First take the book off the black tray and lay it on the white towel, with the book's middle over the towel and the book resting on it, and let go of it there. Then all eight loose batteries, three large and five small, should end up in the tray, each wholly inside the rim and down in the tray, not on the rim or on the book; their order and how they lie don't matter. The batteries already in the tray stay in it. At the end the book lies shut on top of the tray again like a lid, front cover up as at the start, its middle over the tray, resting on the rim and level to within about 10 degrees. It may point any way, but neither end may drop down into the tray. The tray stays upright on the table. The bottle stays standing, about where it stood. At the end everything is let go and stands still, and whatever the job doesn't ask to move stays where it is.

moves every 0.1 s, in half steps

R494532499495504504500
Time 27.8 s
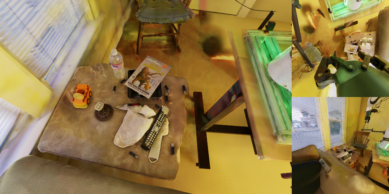C563 R560537387503600503463504407088e662457327

R489566499491508509500
R481606497483514514500
R478636495480520516500
R473656494476522519500
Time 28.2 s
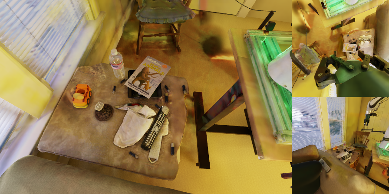C563 R557551387498600496457495410088e659456330

R470666493475524520500
R468672492474524522500
R468672492474522522500
R467672493475522520500
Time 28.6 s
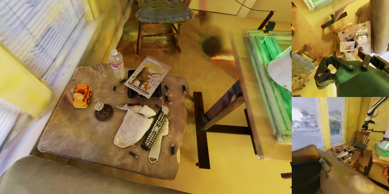C563 R554572386487598485448480417088e650454336

R468674496476522519500
R470676501477522517500
R472678510480520516500
R474680518483520514500e226550520
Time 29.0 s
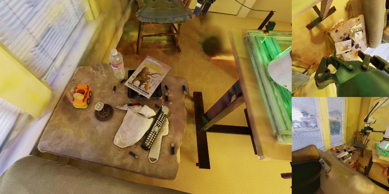C563 R549598381472591470442459430088e625453346

R476638528492514510500e274552508
R470650529491514511500e268580516
R465662522486514513500
R461676517481514517500
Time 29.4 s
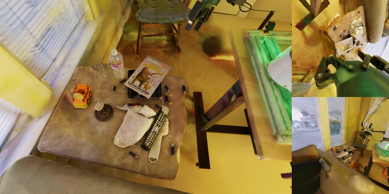C563 R546617382462586467438450440088e597462348

R464676516480514516500
R468670517482514515500
R471650516483514514500
R468630512485512515500
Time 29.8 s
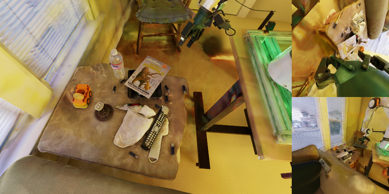C563 R543639383454580463437441450088e575480356

R474586511491508513500
R478550511494504511500
R481520510498502508500
R480500507501502507500
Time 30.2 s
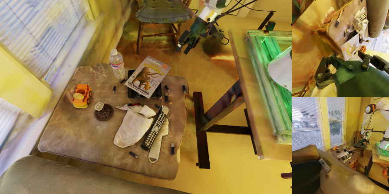C563 R542649384452578461437438454088e569490361

R482494504501502507500
R486492501501502507500
R491494500
R496494500
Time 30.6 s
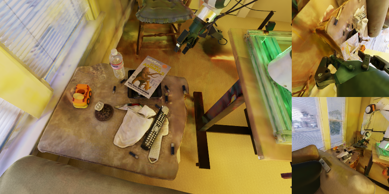C563 R540649384450577461438436454088e569490361

R499494502
R500494500
R498496499
R499496497
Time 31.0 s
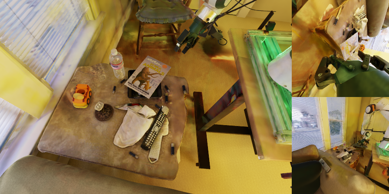C563 R540649384449577461439436454088e569490362

R499496497
R499496497
R501496498
hold
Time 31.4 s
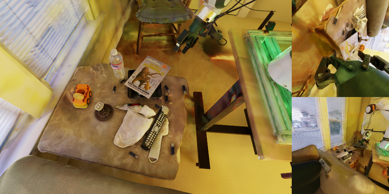C563 R540648384449576461439436454088e569490362

hold
R504500497
R504500497
R504500497
R504500497
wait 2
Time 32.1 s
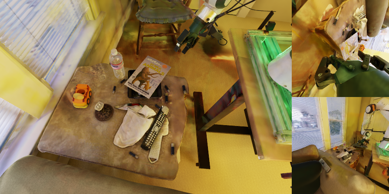C563 R540648384449576461439436454088e569490362

hold
hold
R493534496497502505460
R487568491492504510460
R480610482487506516462
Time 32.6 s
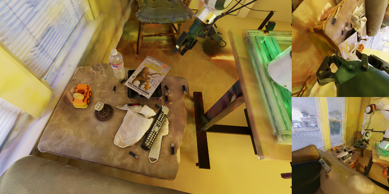C563 R538650382446575461440433456069e569492363

R478646481485508519472
R475644486486506517482
R473630487488504514493
R472592489492502510500
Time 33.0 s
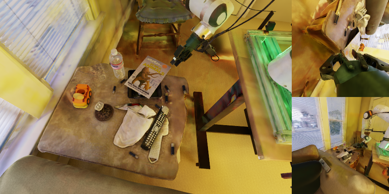C563 R536663379439568459443427462046e565506370

R466558491496500507500
R466534491
R466522491
R468520487
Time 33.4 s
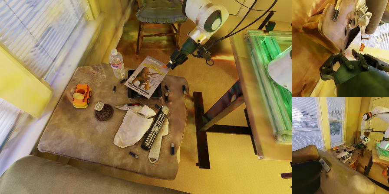C563 R531668377437566459445425464047e563511370

R470520484
R472522480
R472524480
R483524486
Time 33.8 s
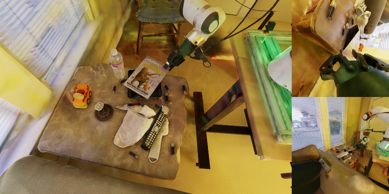C563 R527668374436565459447424464047e562511369

R490524492
R496524498
R500524500
R499524502
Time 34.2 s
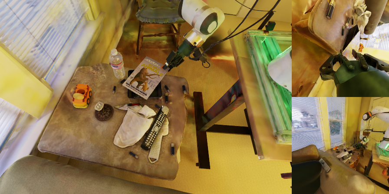C563 R526668374436565459447424463047e562511368

R500522500
R501520498
R501516498
R501508498
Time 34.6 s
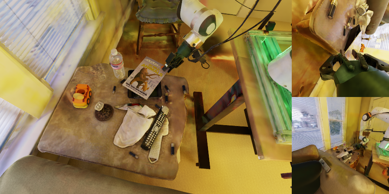C563 R526671374437566458445425463047e561513368

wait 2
R501496503
R501494503
R501494503
R501494503
R501494503
R501494503
R501494503
